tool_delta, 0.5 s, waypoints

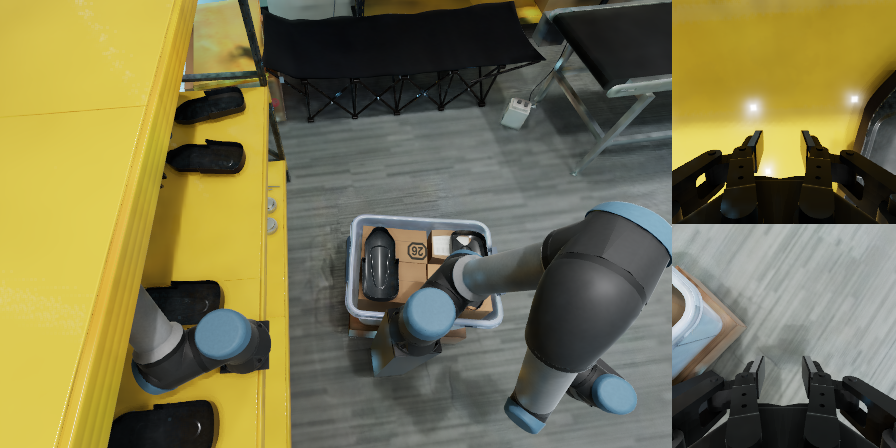R 616 1073 69, 20 97 17, 65 0 -76, 34. L -637 936 692, 25 97 -5, 1 5 100, 34. Camera 1044, -2 88 48, 100 2 0

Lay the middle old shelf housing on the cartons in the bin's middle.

R500500500500500500501 L386600518496499505501
